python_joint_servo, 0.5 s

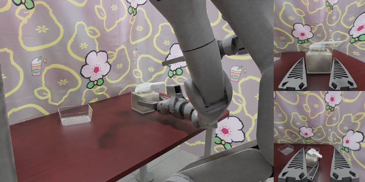R joints -127 4 9 -164 4 -16 6, 348 -267 246, 94 -1 -33, 0 -100 3, 119. L joints 66 -17 44 -56 23 -27 42, 428 -202 58, 97 -21 -10, -21 -98 0, 119. Camera -353 692 438, 67 -69 -27, -72 -70 0
right.servo_j([-2.218, 0.062, 0.161, -2.863, 0.078, -0.277, 0.106])
right.gripper.move(0.119)
left.servo_j([1.152, -0.299, 0.765, -0.977, 0.401, -0.470, 0.735])
left.gripper.move(0.119)

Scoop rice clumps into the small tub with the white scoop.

right.servo_j([-2.207, -0.007, 0.031, -2.846, -0.168, -0.286, -0.020])
right.gripper.move(0.107)
left.servo_j([1.213, -0.178, 0.796, -1.151, 0.343, -0.422, 0.639])
left.gripper.move(0.120)
